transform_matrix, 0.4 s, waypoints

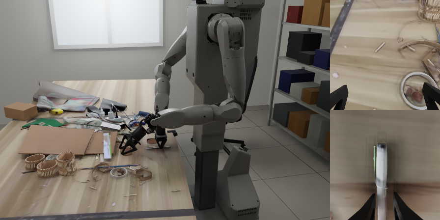R 325 17 16, 1 0 -100, 9 100 0, 21. L 592 305 173, 77 11 -63, 0 -98 -18, 89. Base. Camera 716 1690 890, -23 -91 -34, -97 24 0
right matrix: -0.996 0.087 0.009 0.325 0.087 0.996 -0.002 0.017 -0.009 -0.001 -1.000 0.016; gripper: 0.021
left matrix: 0.643 -0.003 0.766 0.592 -0.136 -0.985 0.111 0.305 0.753 -0.175 -0.634 0.173; gripper: 0.089
base: 0.000 0.000 0.000

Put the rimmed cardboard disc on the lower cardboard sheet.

right matrix: -0.996 0.089 0.001 0.318 0.089 0.996 -0.003 0.018 -0.001 -0.003 -1.000 0.039; gripper: 0.061
left matrix: 0.643 -0.004 0.766 0.592 -0.136 -0.985 0.110 0.305 0.754 -0.175 -0.634 0.173
